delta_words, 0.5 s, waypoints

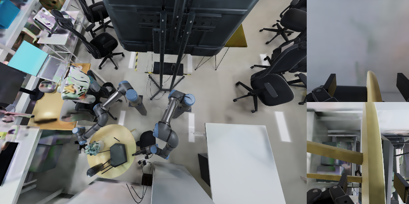R -309 1354 -258, -96 0 -29, 0 -100 -1, 69. L -928 1331 -247, 27 -6 -96, 1 100 -6, 87. Camera 2058, -4 96 29, 100 5 0

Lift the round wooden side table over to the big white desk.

R right 0 open 1 L left 6 up 3 near 1 cw 1 close 1
